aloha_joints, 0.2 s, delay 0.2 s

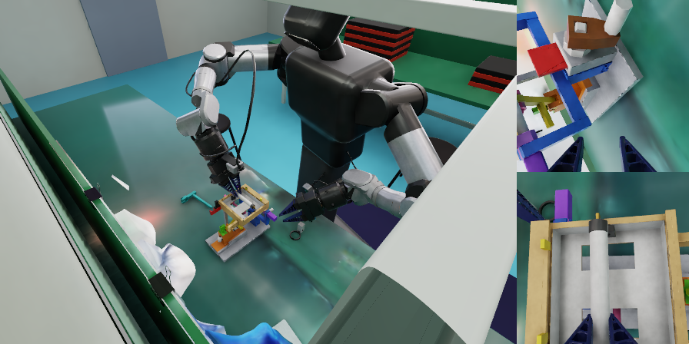R joints -90 -47 86 -83 58 -58 34, 357 1 184, -24 50 -83, 96 22 -14, 13. L joints -13 56 -90 -124 -66 60 90, 227 98 81, 75 -42 -50, -35 38 -85, 29. Camera 644 618 871, -39 -65 -65, -86 51 0
[-0.226, 0.983, -1.580, -2.166, -1.156, 1.054, 1.576, 0.28, -1.571, -0.813, 1.503, -1.457, 1.012, -1.019, 0.585, 0.13]

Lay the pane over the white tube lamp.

[-0.193, 1.088, -1.492, -2.251, -1.057, 1.090, 1.357, 0.27, -1.571, -0.809, 1.505, -1.453, 1.016, -1.014, 0.588, 0.00]
